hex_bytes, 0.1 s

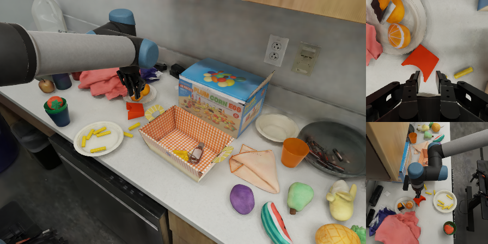R -190 559 774, 0 100 0, 81 0 -59, 27. Camera 672, 0 68 74, 100 0 0

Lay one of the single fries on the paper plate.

7B283F80580380382EAF0
